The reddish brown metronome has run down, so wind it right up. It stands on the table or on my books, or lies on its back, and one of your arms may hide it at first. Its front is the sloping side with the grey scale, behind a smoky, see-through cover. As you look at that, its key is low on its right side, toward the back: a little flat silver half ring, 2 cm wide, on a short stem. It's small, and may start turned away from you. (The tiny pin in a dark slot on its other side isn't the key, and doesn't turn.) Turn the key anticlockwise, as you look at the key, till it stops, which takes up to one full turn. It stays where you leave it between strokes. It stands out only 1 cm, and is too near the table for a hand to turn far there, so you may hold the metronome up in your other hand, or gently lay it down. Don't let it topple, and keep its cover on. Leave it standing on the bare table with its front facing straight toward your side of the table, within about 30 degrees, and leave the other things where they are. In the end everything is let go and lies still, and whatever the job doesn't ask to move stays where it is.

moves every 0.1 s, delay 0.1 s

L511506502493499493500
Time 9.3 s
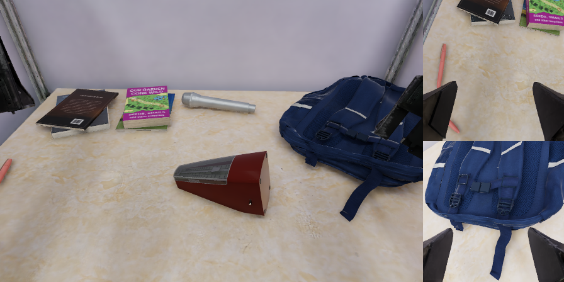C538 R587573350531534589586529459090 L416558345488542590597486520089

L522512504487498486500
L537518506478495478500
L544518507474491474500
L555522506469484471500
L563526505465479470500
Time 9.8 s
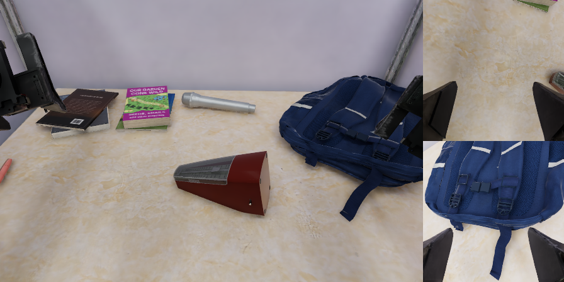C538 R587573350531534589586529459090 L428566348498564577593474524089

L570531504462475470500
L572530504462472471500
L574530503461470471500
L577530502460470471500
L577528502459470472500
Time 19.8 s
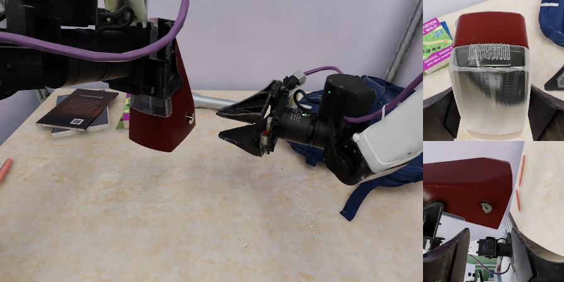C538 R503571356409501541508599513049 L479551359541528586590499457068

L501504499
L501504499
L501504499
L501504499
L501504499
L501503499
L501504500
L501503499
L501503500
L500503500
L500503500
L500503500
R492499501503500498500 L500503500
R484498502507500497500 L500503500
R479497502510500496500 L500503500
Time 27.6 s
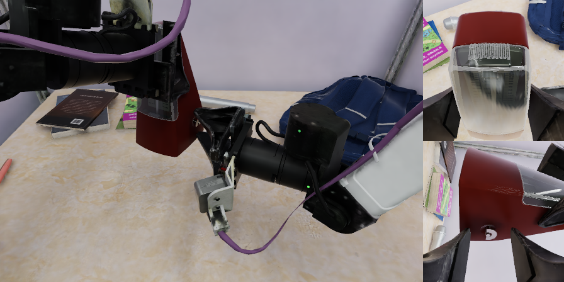C538 R490571346408500539497400492048 L483552357547530583588496452068

R510497505437501526500 L489500506502494503490
R509499506425501530500 L491500504502495503490
R506497508419501533500 L493500503501496502490
R504495509416501535500 L496500502
R504496508414500536500 L498501500
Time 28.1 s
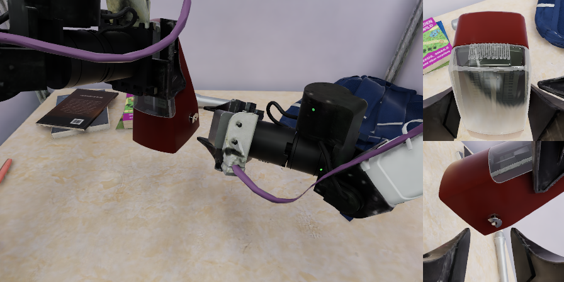C538 R492569346408500540525421557048 L480551359542529586590498456068

R504497505412499536500
R504495504412499538500
R503494504410499538500
R502496504409499539500
R501497504407499539500
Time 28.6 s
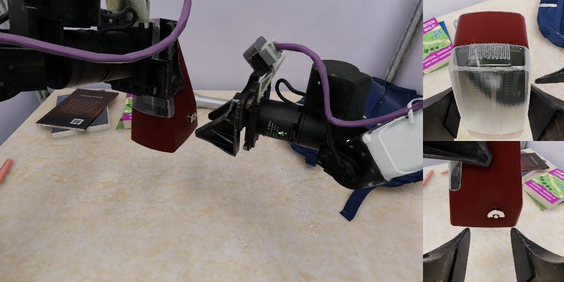C538 R494568349409500540540508591048 L480551359542529586590499457068

R502495504407499540500
R500490506408500542500
R498485508409501543500
R499481509431502535500
R500478510453502526500
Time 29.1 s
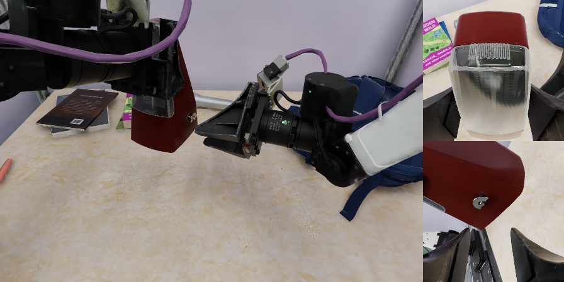C538 R494574350408506539522590537048 L480551359542529586590499457068

R502475511474502518500
R504475511490502511500
R504478512497503508500
R504483512500503505500
R504484511501503504500
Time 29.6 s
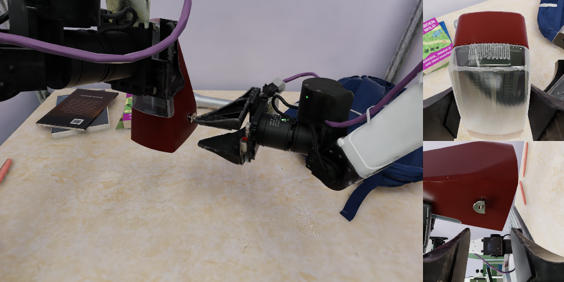C538 R493572351408504538507600506048 L480551359542529586590499457068

R504487510502503503500
R503491506502502502500
R501495503
R500497501
R500498501
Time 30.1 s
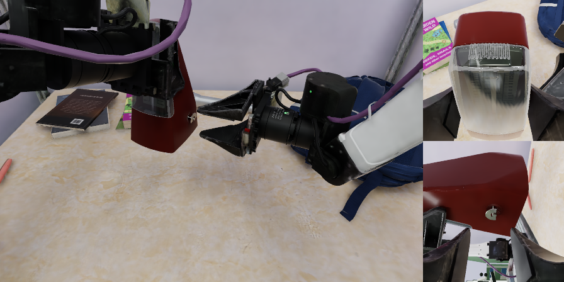C538 R494569353408501540504600506048 L480551359542529586590499457068

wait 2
R496500504
R492500507499501500500
R489501508
R488506507
R488512505496501498500
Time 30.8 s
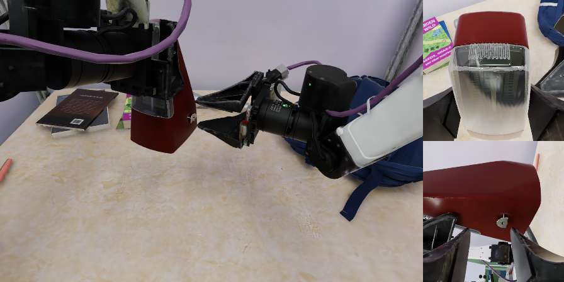C538 R493566356409498541502600510048 L480552359542529586590499457068

R487513502496500498500
R488513501496500498500
R489513501496500498500
R492513500496500498500
R493513499496500498500
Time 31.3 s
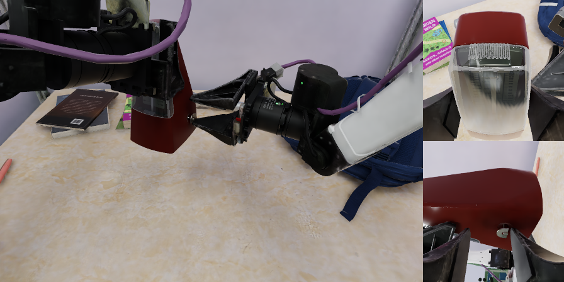C538 R491566358409498542502600510048 L480552359542529586590499457068

R494512499496499498500
R494512498496499498500
R494512498496499498500
R495513497496499498500
R495511498496499498500
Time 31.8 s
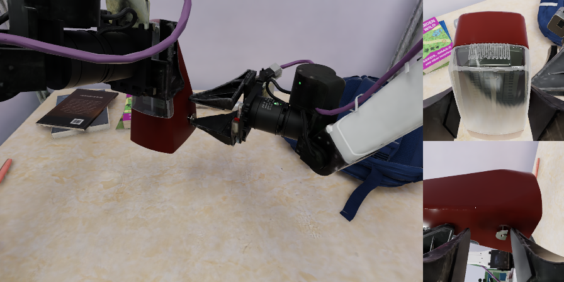C538 R490566358409498542502600509048 L480552359542529586590499457068

R497508499497500498500
R499505499
R500503500 L501498501
R500502500 L501498501
L501498501
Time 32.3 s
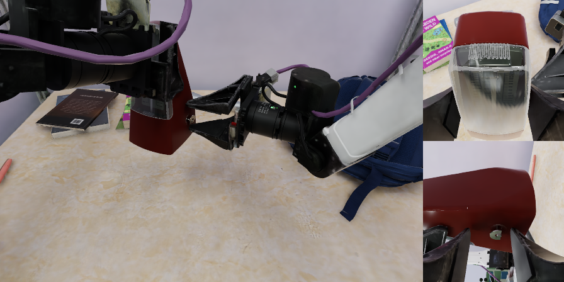C538 R489569357409500541503600506048 L480552359541530586590500457068

L501498501
L501498501
L501498501
L501498501
L501498501
L501498501
L501498501
L501498501
L501498501
L501498501
R500499500500500501460 L501498501
R500499500500500501460 L501498501
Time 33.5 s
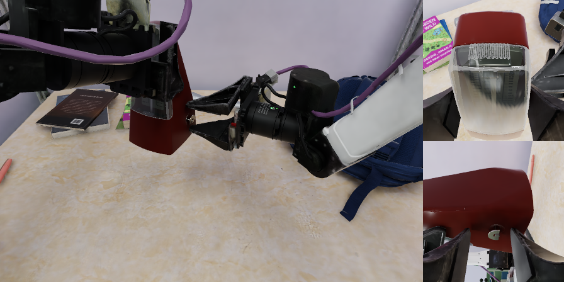C538 R489569357409501542504600506042 L480552359541530586590500457068

R500499500500500501464
R500499500500500500489
R500499500500500500489
R500499500500500500489
R500499499510500496490
R500498499519500492490
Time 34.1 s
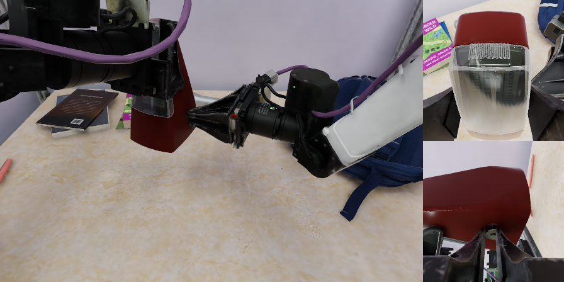C538 R489569357409501542504600506012 L480551359542528586590499457068

R499497498536500484490
R500497497550501478490
R499497497560501473490
R499497497566501471490
R499498496569500470490
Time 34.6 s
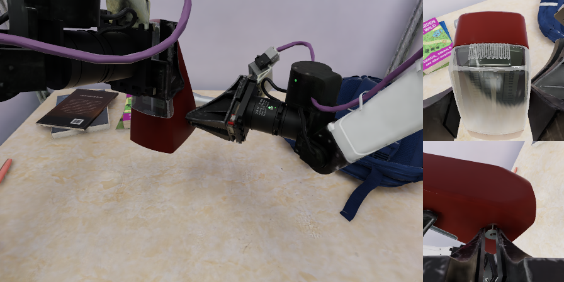C538 R489568356409501542523586546012 L480551359542529586590499457068

R499498496570500469490
R500499496570500469490
R501500495570501469490
R501501495570501469490
R502502496570501469490
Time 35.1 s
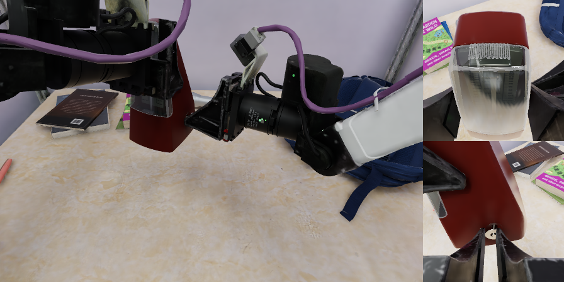C538 R487568353410501543543516589012 L479551359541529587591499457068

R502502496570500469490
R502503497570500469490
R500500500500500500490
R500500500500500500490
R499499500491500504490
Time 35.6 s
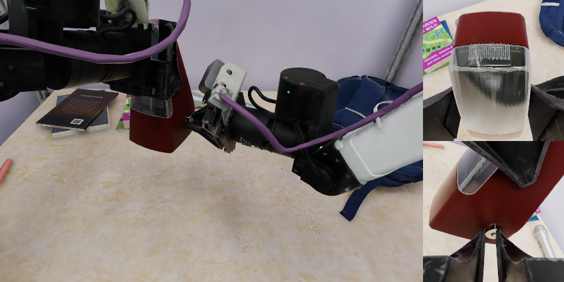C538 R486570351410501543538453580012 L479552359541529586590499457068

hold
hold
R499500500509499495490
R499502499518498490490
R499503499529498485490
R499504499536499482490
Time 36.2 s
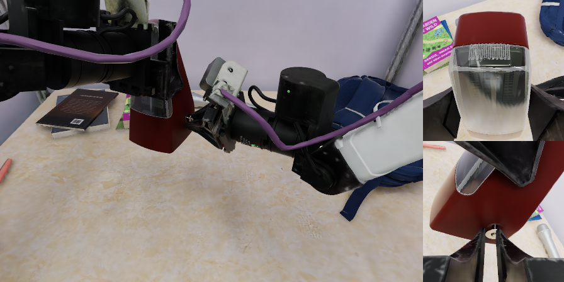C538 R486570351410501543536449578012 L479552359541529587591499458068

R499505498541499480490
R499507497543499480490
R499507497546499479490 L500502499
R500508497547499479490 L501502498
R500507497543499480490 L501502498
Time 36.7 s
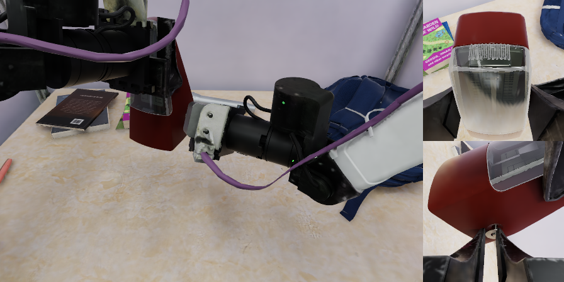C538 R486571352410502544520413545012 L479551360540528587591499459068

R500507497539498482490 L501502498
R500506497531498485490 L501502498
R500506497526499487490 L502502498
R501506496520499490490 L502502498
R501506496516499492490 L502502498
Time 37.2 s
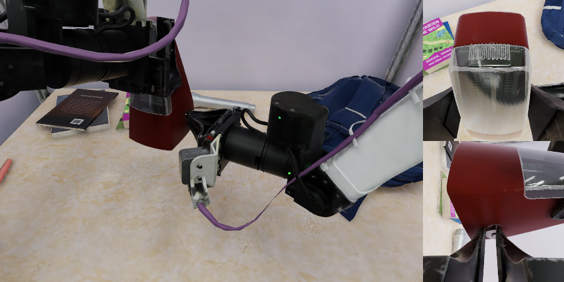C538 R486573352410501544502400508012 L479551360540528587591499459068

R500506496511499494490 L502502498
R500505496507498496490 L502502498
R500500500500500500490 L501502498
R500500500500500500490 L501501498
L501501499
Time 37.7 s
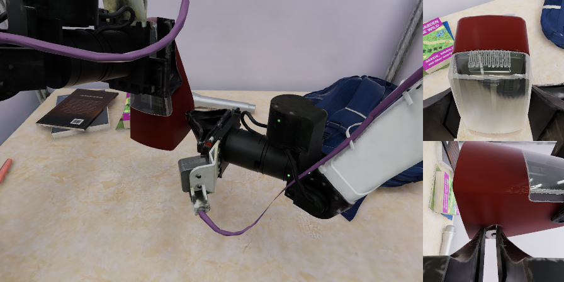C538 R486573353410502544498400500012 L479551360540528587591499459068

L501501499
R500500499500500500537 L501501499
R500500499500499500537 L501501499
R500500499500499500533
L501495502
L500493503502499497490
L500493503502499497490
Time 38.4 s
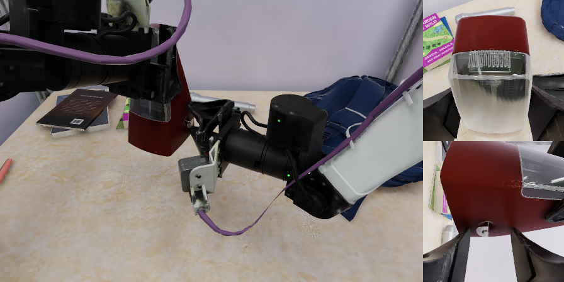C538 R486573353410502544498400500048 L479553359541531586590501457068

L500494502502499497490
R512500494 L501494502502499497490
R524500489 L501494502502499498490
R537500482 L500494502502499498490
R543499480 L497495504502498499490
R542498487500502501500 L491508508502490499490
R537500493 L489520510502485499490
R524502497 L488536511502479501490
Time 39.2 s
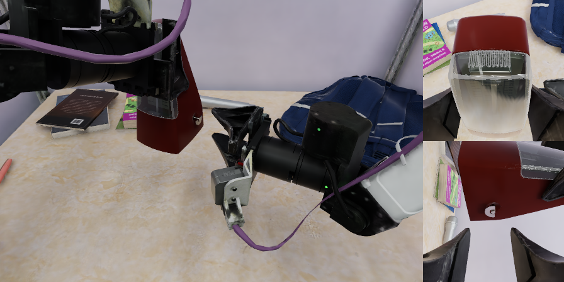C538 R498572346410501544498400500048 L482551359545527585589497455068

R514505498 L486552510501476504490
R506506497 L481565509499475506490
R505506497 L475567509498474505490
R505506498 L470561509499475504490
R504506498 L469556507499476503490
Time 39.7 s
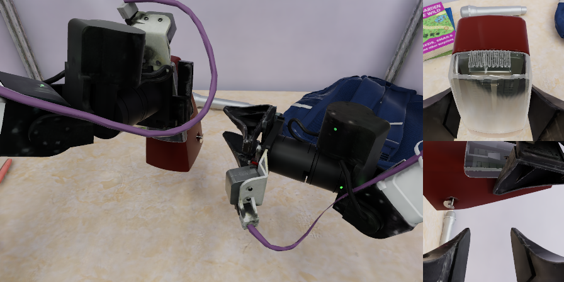C538 R502571346410501545499400499048 L481568362527527592596498473068

R504505499 L471548504499480502490
R503502500 L472544500499483502490
R503500501 L474538498499486503490
R501498501 L474535497499487504490
R501498501 L476532496498489505490
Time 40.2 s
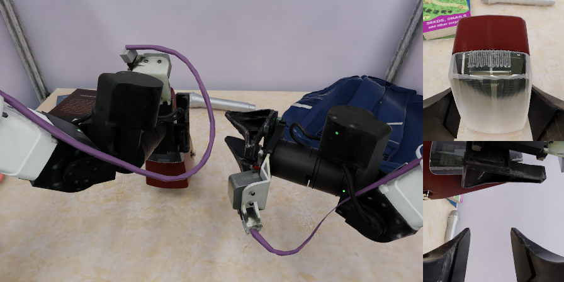C538 R503573346411502545498400501048 L477582364513527595599496488068

R500498500 L476531495498490506490
L477526494498492506490
L478523494497492507490
L479519493497493507490
L479518494497493507490
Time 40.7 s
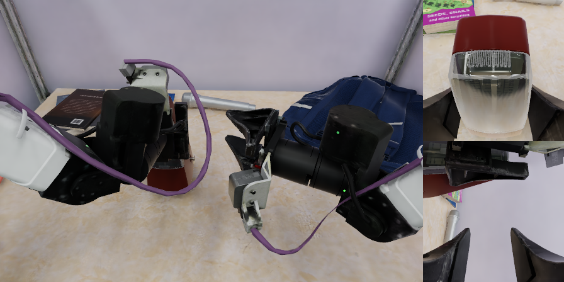C538 R503573346411502545499400501048 L476586364510526596599494491068

L479519493497494508490
L479520493496494509490
L480519493496494509490
L485514495497496507490
L490509497497497505490
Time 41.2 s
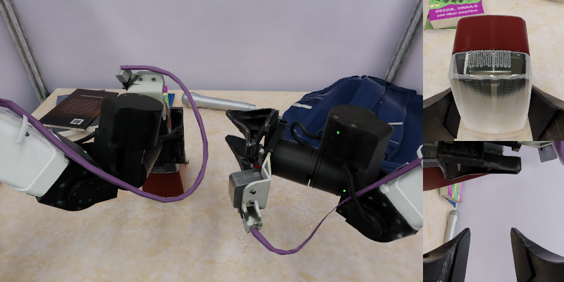C538 R503573346411501545499400501048 L473588363506527596600496495068

L494506498498499504490
L498503499498500503490
hold
hold
hold
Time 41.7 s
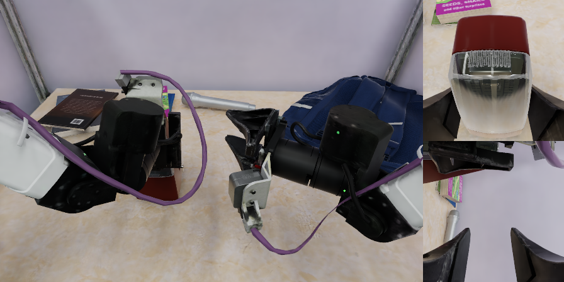C538 R503573346411501545499400501048 L471590363503529596600499497068

hold
L501503500
L501506500
L501508500
L501511500
L500513500
L500515499
L500500500500500500490
L500500500
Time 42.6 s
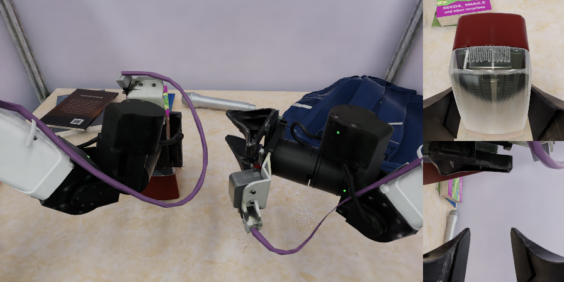C538 R503573346411501545499400501048 L471590364502527596600499498068

hold
hold
L501501499499500500523
L501501499499500500523
L500501499499500500522
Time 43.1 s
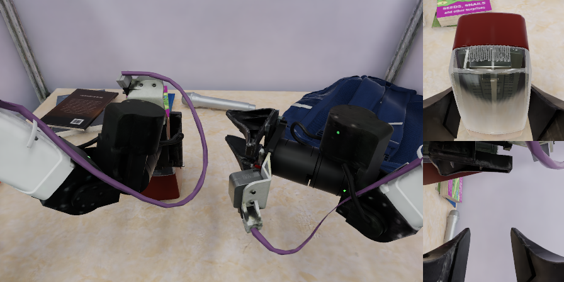C538 R503573346411501545499400501048 L471590364502526596600499499078

L500502499
L500503498
L501505498
L500505498
L501502491
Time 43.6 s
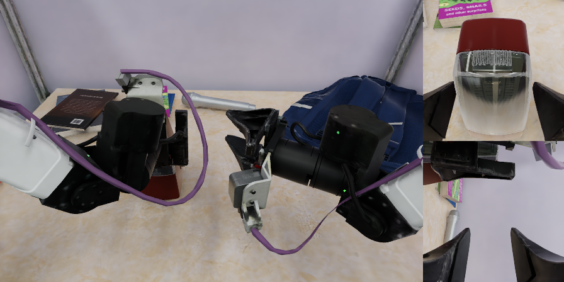C538 R503573346411501545499400501048 L471589364501526597600499499089

L501499483
L500495473
L498495465
L493498454
L489502446498498504500
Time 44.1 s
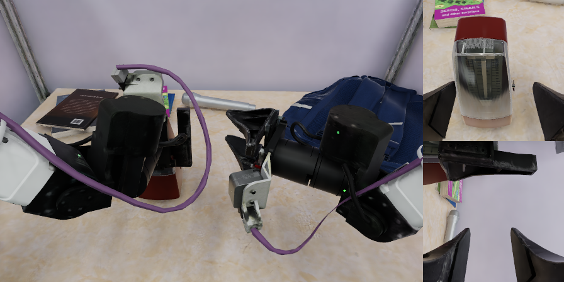C538 R503573346411501545499400501048 L474584357505524597600495496089

L487504444497497505500
L484505446497496506500
L481511465497494508500
L481515481497493509500
L483514495498494508500
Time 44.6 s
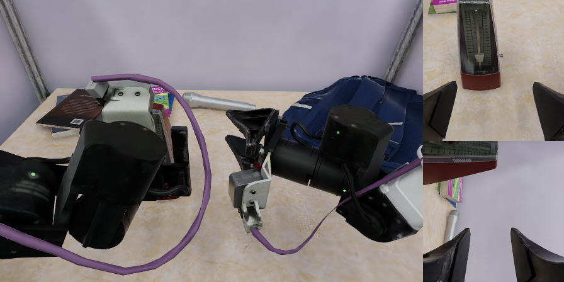C538 R503573346411501545499400501048 L475580338509525596599493493089

L487510499499495506500
L492507500500497504500
L493506501500497504500
L495506501500498503500
L496505500500498503500
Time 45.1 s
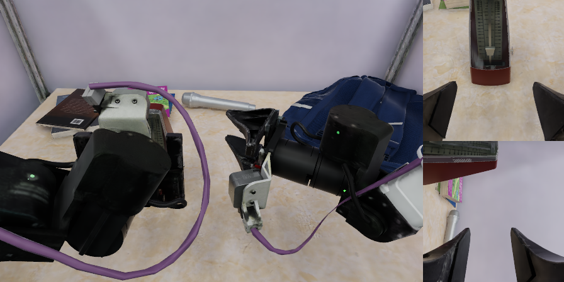C538 R503573346411501545499400501048 L473582337504526596600497497089

L497504500
L498502500
hold
hold
hold
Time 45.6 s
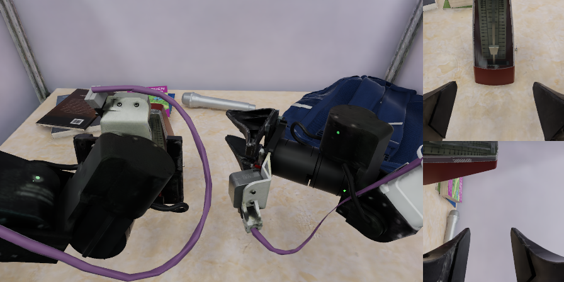C538 R503573346411501545499400501048 L472583337502526597600499498089

hold
hold
hold
hold
hold
